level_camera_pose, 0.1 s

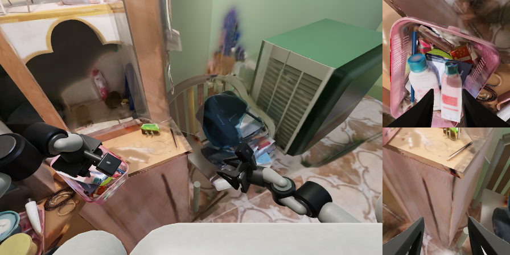R 101 532 334, -77 40 49, 54 0 84, 49. L -285 459 283, -7 99 11, -33 8 -94, 31. Base. Camera 578, -1 72 69, 100 1 0
R525633333423540549554500584049 L429615321493599511467508406031 B500500500

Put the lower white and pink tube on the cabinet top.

R525633333423540550554500584049 L429618319489599511467507406031
